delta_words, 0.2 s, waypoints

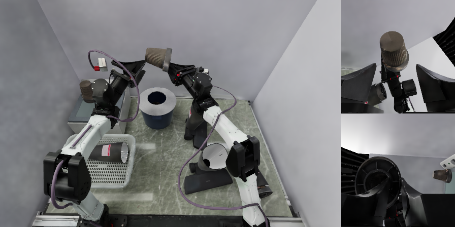R 5 451 635, -53 -24 81, -23 96 13, 23. L -111 415 573, 45 -35 82, 16 -87 -46, 87. Camera 867, 2 78 63, 100 -2 0

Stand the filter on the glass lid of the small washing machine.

R tipaway 0 close 23 L down 4 away 2 tipaway 0
